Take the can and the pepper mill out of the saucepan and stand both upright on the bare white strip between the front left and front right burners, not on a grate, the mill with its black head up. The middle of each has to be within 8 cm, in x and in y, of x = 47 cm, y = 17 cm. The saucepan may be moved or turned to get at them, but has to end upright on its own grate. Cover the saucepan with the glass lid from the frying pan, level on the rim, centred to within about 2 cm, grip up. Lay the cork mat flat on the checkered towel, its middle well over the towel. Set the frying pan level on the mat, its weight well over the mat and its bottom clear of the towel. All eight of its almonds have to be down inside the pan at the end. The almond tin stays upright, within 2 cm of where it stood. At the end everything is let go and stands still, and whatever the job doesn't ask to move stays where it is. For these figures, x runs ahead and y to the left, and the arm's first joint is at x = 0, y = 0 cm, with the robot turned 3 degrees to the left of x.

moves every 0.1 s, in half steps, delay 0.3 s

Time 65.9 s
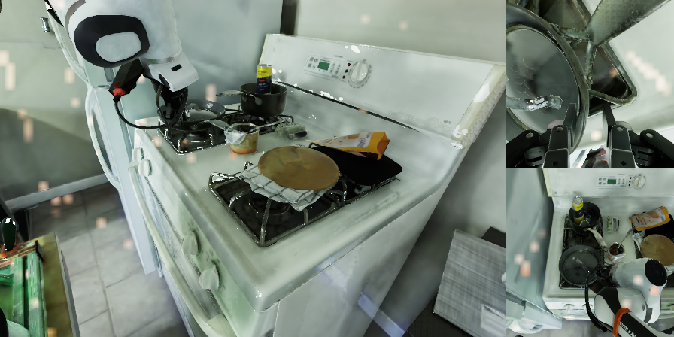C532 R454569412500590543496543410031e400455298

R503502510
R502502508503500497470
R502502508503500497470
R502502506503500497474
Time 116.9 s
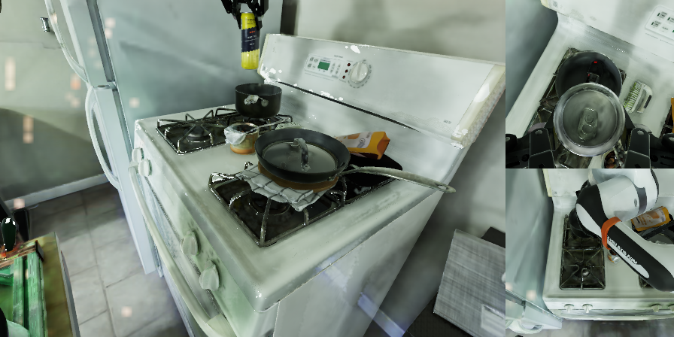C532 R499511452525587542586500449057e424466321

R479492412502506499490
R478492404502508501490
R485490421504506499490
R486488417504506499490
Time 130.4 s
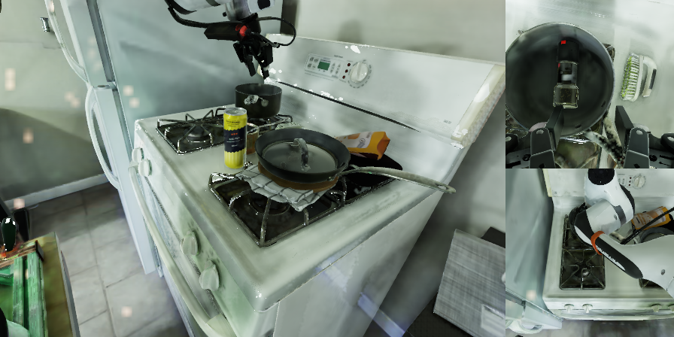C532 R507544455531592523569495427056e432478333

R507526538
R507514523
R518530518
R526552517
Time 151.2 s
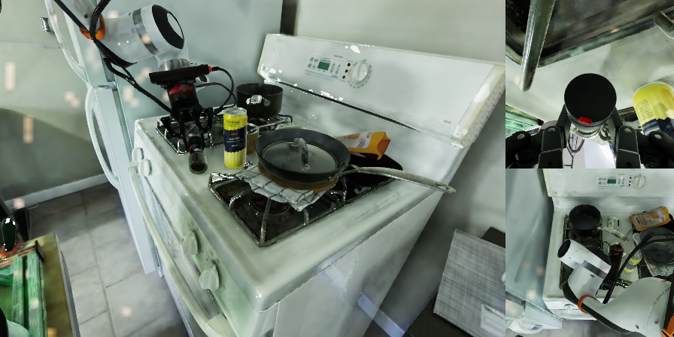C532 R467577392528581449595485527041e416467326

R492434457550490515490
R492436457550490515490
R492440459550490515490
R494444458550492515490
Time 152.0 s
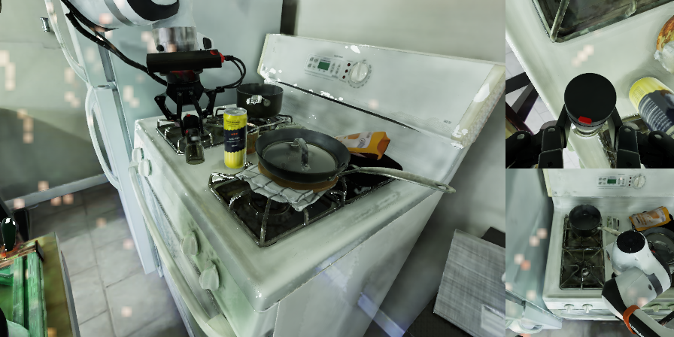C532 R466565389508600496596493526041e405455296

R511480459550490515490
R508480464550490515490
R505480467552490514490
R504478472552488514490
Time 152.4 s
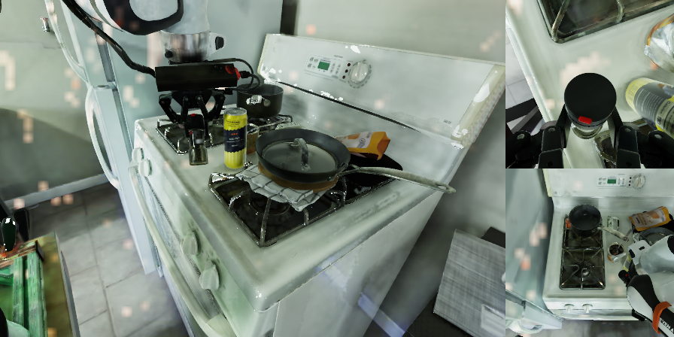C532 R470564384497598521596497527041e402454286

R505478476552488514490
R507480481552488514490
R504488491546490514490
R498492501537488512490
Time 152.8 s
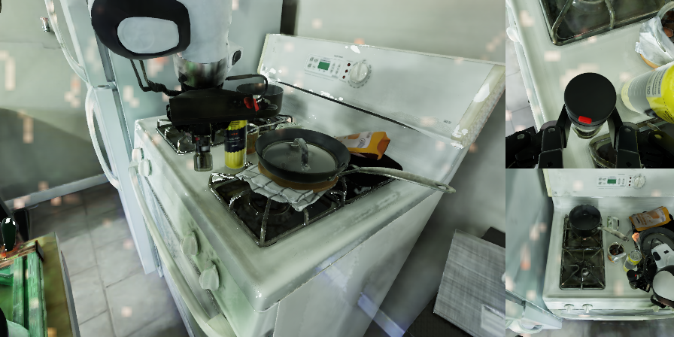C532 R474565379487589544596500528041e404455279

R494494508528488509490
R491498513518490505490
R492498517511490503490
R492498517509490502490
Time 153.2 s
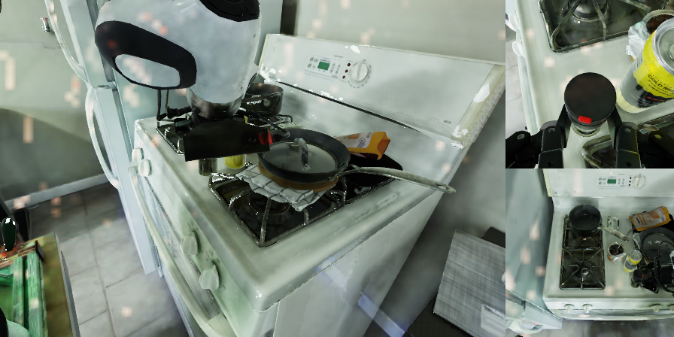C532 R478566376481576562596501529041e408456276

R494496516508490500490
R496494516506492500490
R495496512504492501490
R495496510504492501490
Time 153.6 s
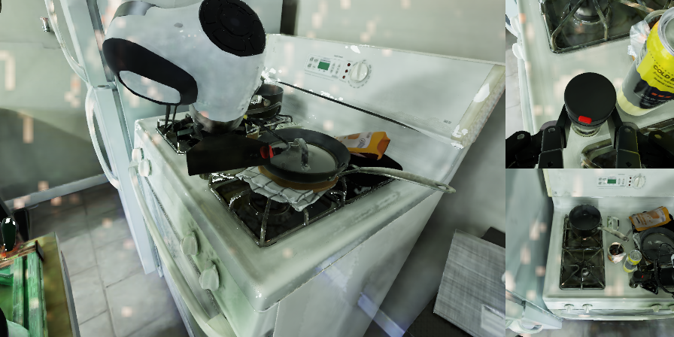C532 R478569377479573565595501530041e410456278

R492496509502492501490
R492496507502492499490
R492496507500492500490
R492496507500492500490
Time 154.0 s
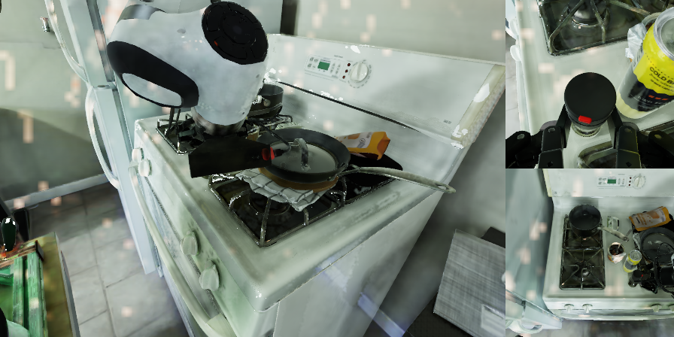C532 R478569378479572567595500530041e411456279

R492496507500492500490
R491496505500492500490
R493496504500494500490
R494496502
R498496499
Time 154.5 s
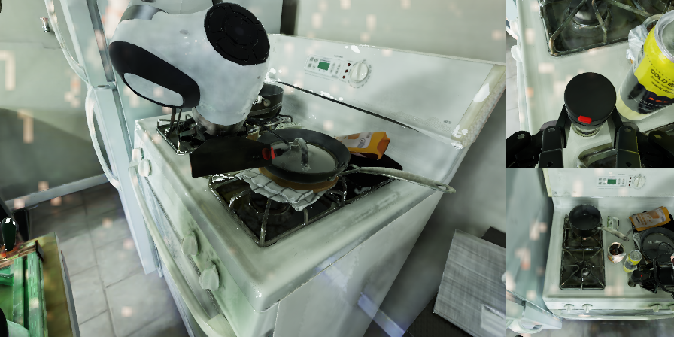C532 R478569378478571566595500531041e411456280

R498496499
R499496498
R499496498
R499496498
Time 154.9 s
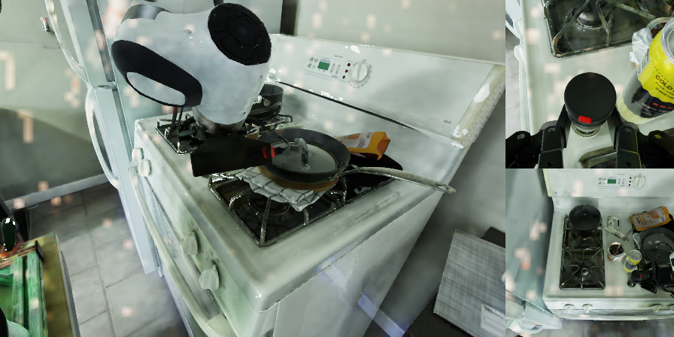C532 R477569379476571566594500533041e412456280

R500496500
R500496500
R500496500
R500496500
R500496500
R500496500502500499524
R500496500502500499524
R500496500502500499524
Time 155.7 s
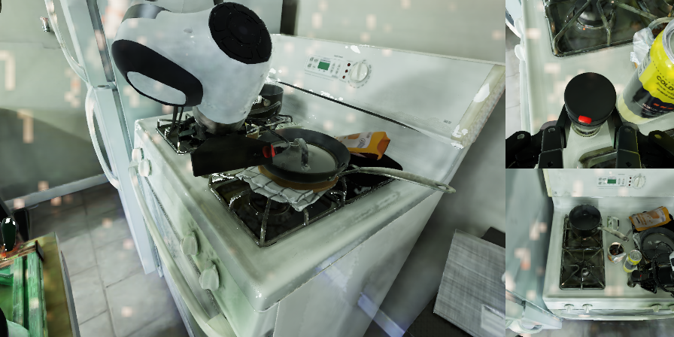C532 R477569379476572566594500534041e412456280

R499496498500500500515
R499496498501500502505
hold
hold
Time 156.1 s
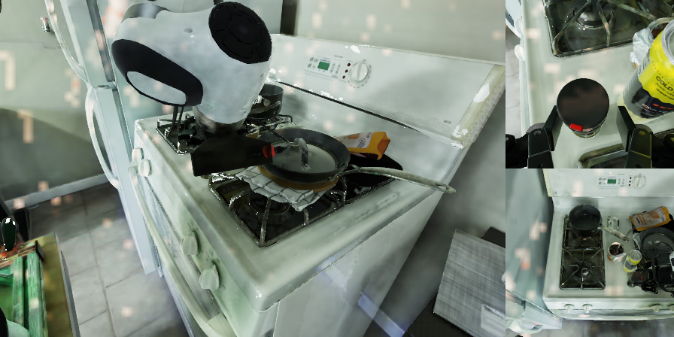C532 R477569379476571566594500534062e412456280

hold
hold
hold
hold
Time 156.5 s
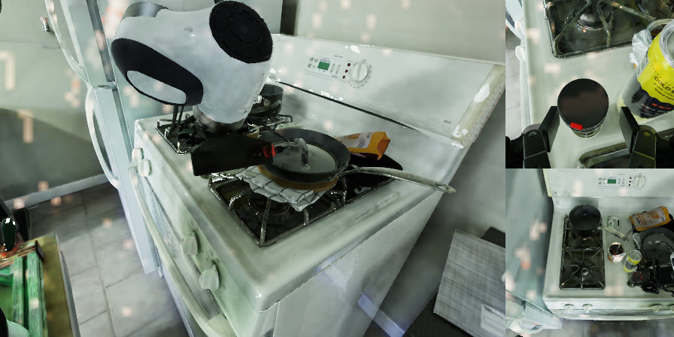C532 R477568379476571566594500534064e411456280

hold
R503490495
R505480490
R510456476
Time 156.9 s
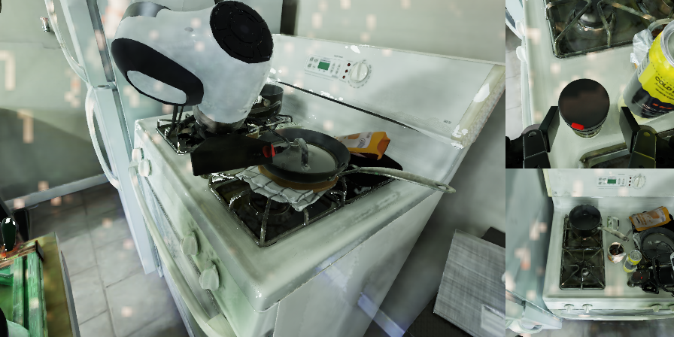C532 R477568379476571566594501534064e411456280

R511436468
R517416460501502498500
R521404457
R541406461497506497484
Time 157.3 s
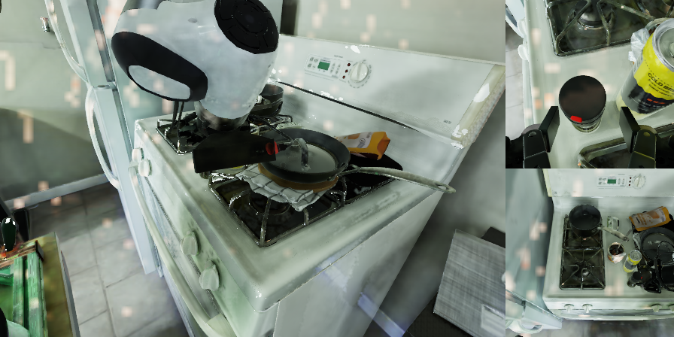C532 R478566376475572565594501534064e410456277

R559412468491508496484
R577438480484510496488
R588460493478510496500
R592482500476510497500
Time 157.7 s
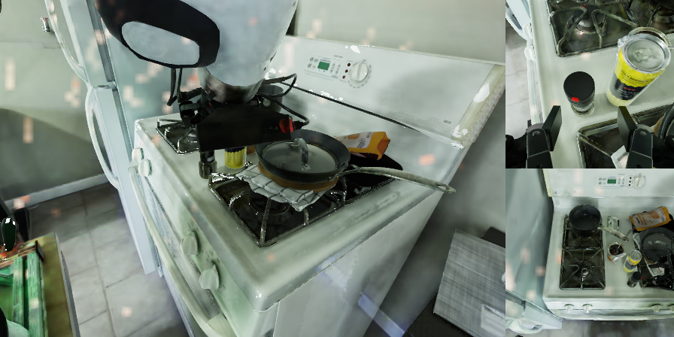C532 R483553369477573565595500533055e406457270

R597502505474510497500
R604514507472510496500
R610520508472510496500
R584520511479506498500
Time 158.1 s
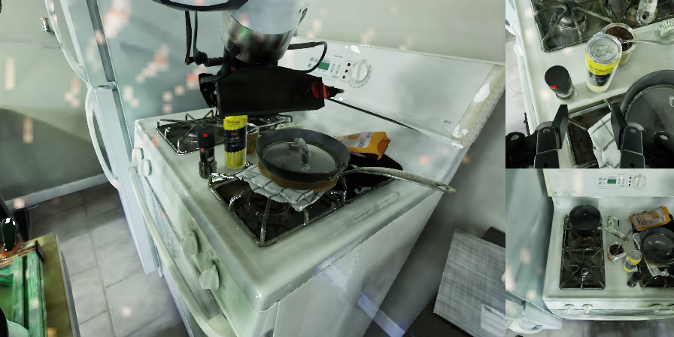C532 R495543366483578560596500527048e405456271

R586520510479506498500
R590522507479508498500
R593520506478508496500
R579518506480506497500
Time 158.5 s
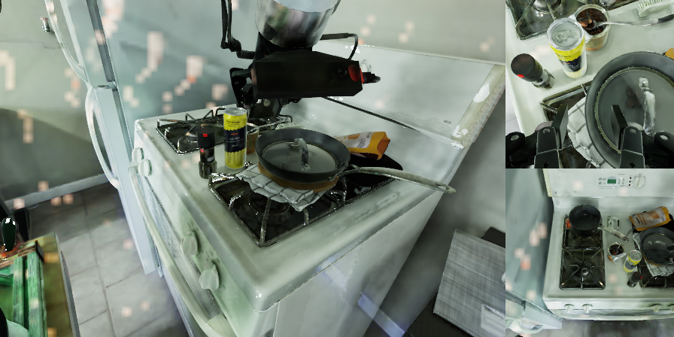C532 R508543365488584553598500521048e411455281

R569524509483504499500
R560528512483504499500
R554530514485504498500
R546530514487502498500
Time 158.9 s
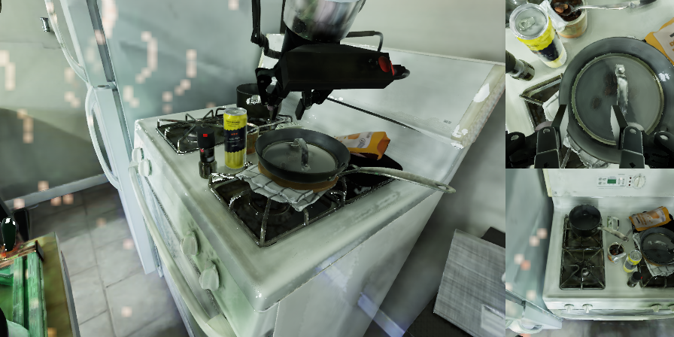C532 R518544364492589546599500517048e416456289

R539528514489502499500
R531522512492500500500
R525524514494500500500
R521524515494500500500
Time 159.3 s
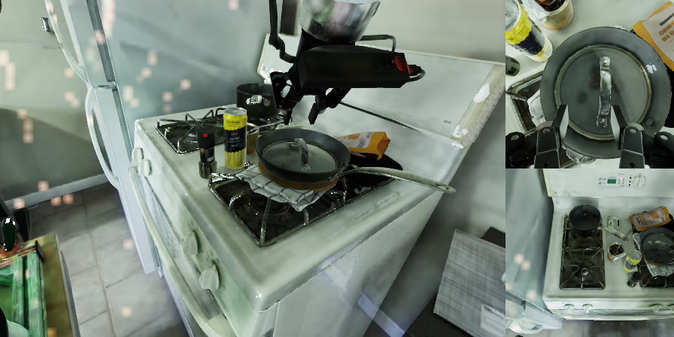C532 R525546364494591541599500514048e419457295

R517528516
R516530518
R515526516
R513520517
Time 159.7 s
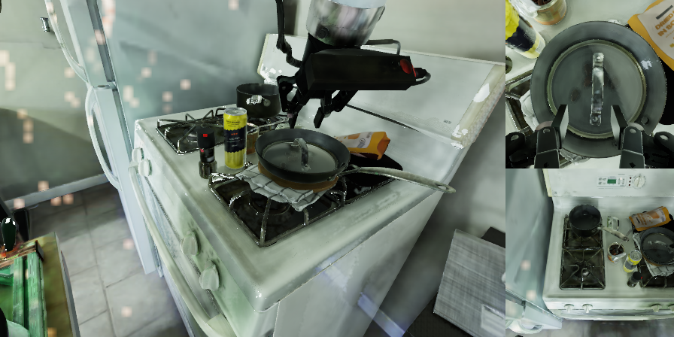C532 R527548364494592538599500513048e421458298

R513516517
R511512518
R509512518
R509512516
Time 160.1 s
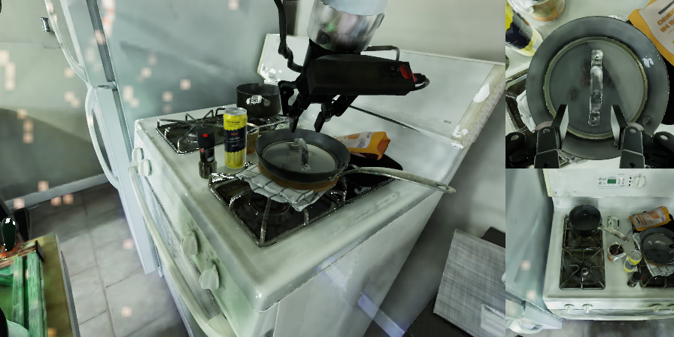C532 R528550364494593537599501513048e422459300

R509512516
R506508515
R505504511
R502500508
hold
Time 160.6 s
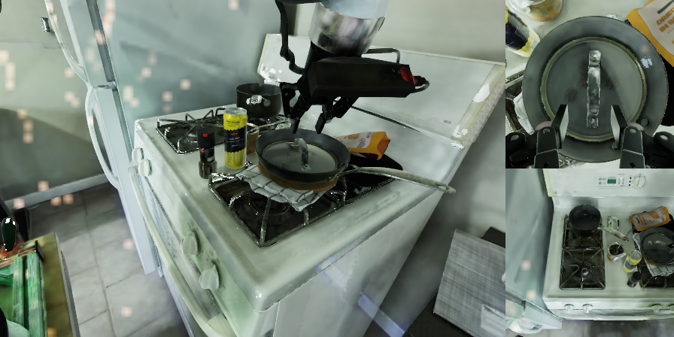C532 R529551365494593537599501513048e423459301

hold
hold
hold
hold
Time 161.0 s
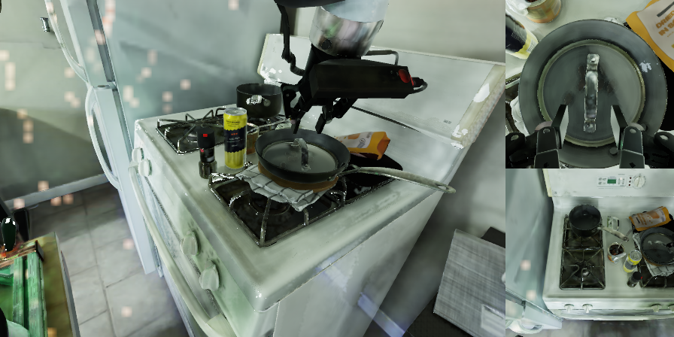C532 R529552367494593537599501514048e424460303

R497500497
R496500499
R496500499
R496500499
R496500499
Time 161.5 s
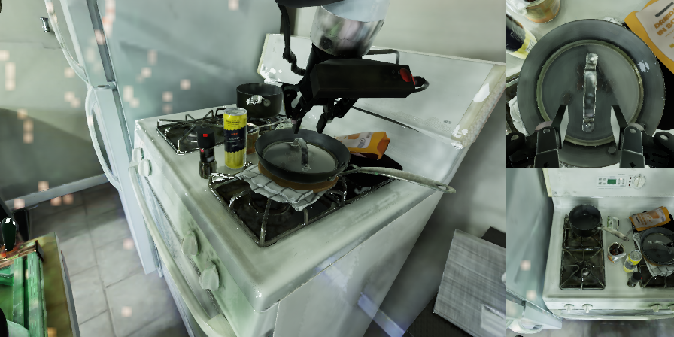C532 R530552367495593537599500514048e424460303

R496522507500502500500
R495544518500504500500
R495558524
R497564526498506501500
R502560522
R504552520
R504538515
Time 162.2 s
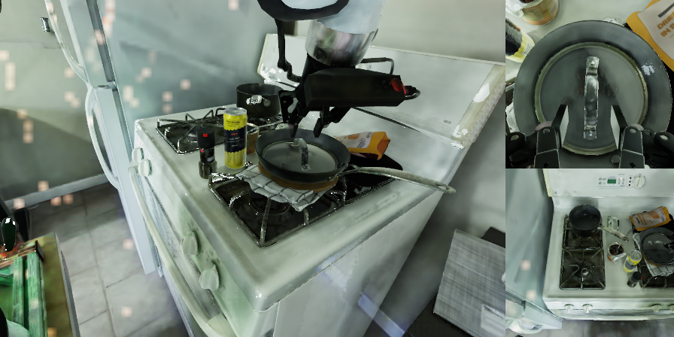C532 R529556369495592538599500512048e424460304

R505526511
R504516507
R504512505
R504508505
